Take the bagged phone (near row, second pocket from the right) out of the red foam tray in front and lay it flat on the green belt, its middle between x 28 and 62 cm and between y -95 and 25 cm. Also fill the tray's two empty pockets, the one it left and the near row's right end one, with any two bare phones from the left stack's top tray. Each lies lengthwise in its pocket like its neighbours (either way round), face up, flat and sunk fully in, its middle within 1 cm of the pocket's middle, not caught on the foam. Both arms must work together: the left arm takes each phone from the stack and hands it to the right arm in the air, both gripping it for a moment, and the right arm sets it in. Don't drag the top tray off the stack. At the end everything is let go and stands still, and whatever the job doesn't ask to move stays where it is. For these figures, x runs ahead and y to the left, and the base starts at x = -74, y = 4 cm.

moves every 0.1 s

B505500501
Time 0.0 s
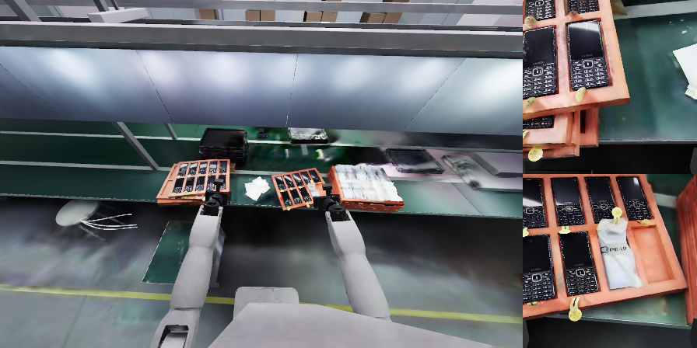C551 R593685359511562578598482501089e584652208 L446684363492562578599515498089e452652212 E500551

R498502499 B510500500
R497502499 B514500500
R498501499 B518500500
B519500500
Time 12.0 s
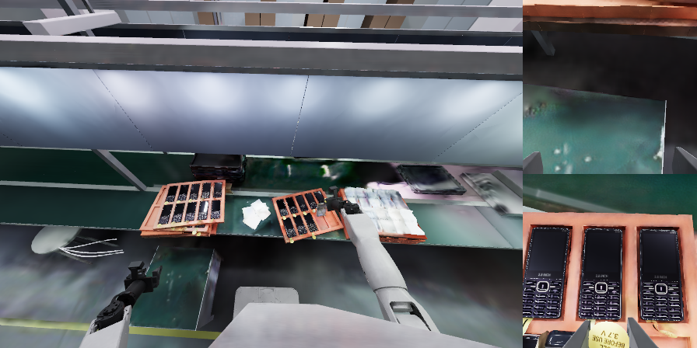C551 R608706364482572567597501525020e604646222 L377706271490570570599504509070e440629149 E500551

R504488497 L496503492
R502487497501500501490 L498503495
R503488498 L497502495
R503490498 L497502494e508503502
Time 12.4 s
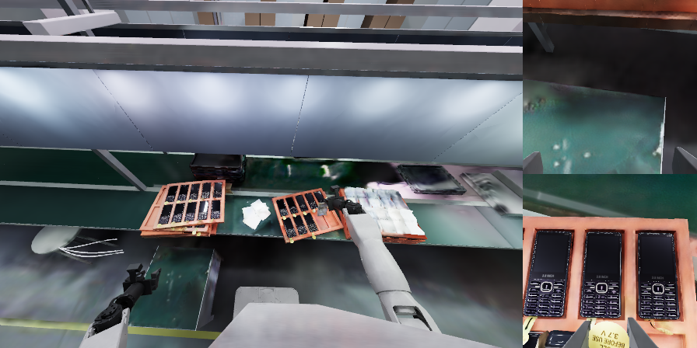C551 R608702363482571568597501525020e605646220 L377707270491571570600503509070e442629150 E500551

R503491498501501500490 L496501494e510504503
R503490499 L495502495
R502491498 L500503497
R502493498 L499502497
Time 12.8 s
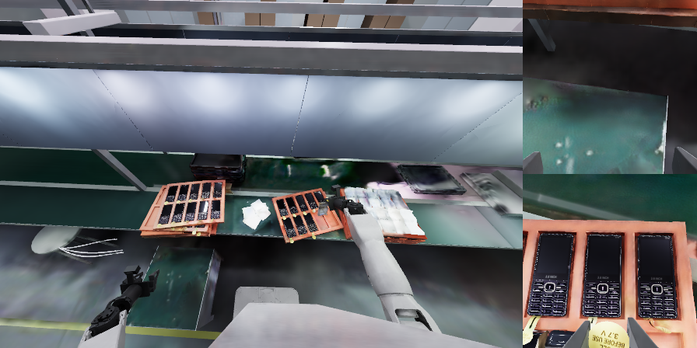C551 R607699363482571568597501525020e605646219 L376707268491571570599503510070e444630150 E500551

R502496499 L499501498
R503497500 L499501498e506503502
R504498500 L499501498e506503502
R503498500
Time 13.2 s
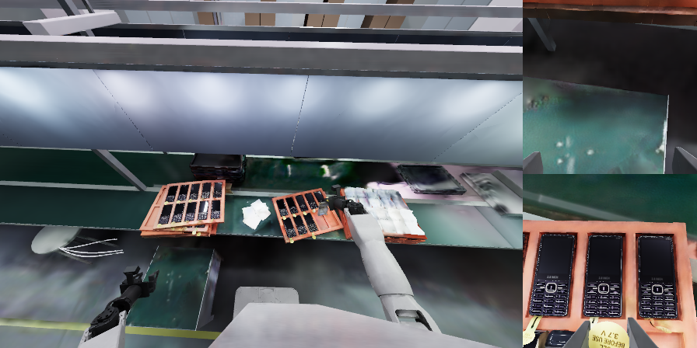C551 R607699362482571568597501525020e605646218 L375708268491571570599503510070e445631151 E500551

R503498500
R503498500
hold
hold
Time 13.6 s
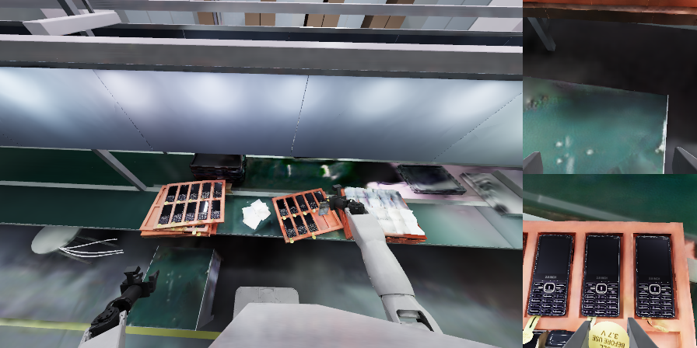C551 R608698362482571568597501525020e605646218 L375708268491571570599503510070e445631151 E500551

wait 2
B506500500
B511500500
B516500500
B519500500
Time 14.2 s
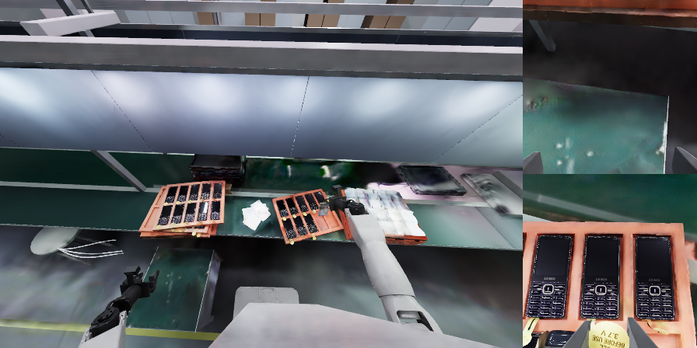C552 R603704361483571568597501524020e599651217 L370713269491571570600503509070e438636152 E500551

B520500500
B520500500
B520500500
B520500500
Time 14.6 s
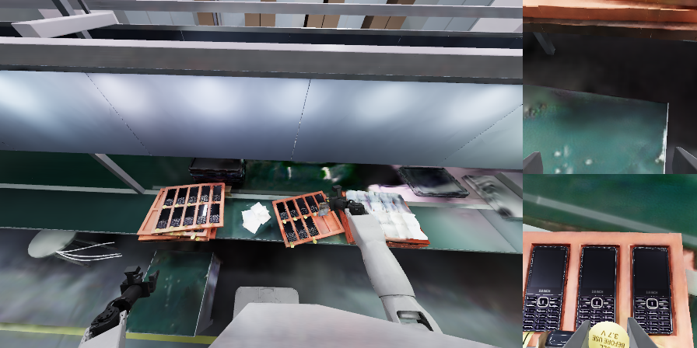C551 R602698364482571568597501525020e600645220 L369707270491571570599503510070e439630153 E500551

B520500500
B520500500
B519500500
B519500500
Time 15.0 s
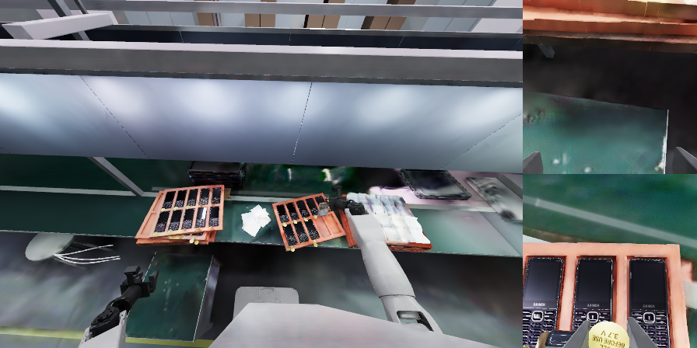C551 R602703366482571568597501524020e599650222 L369712272491571570599503510070e439635155 E500551

B519500500
B519500500
B520500500
B520500500
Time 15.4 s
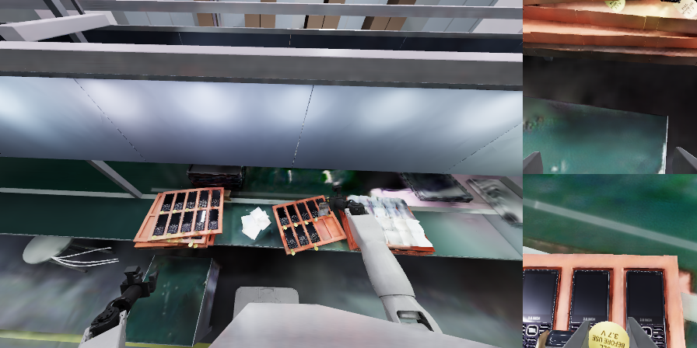C551 R604700363481571568597501526020e604647219 L373709265490571570599503511070e444632149 E500551

B520500500
B520500500
B520500500
B520500500
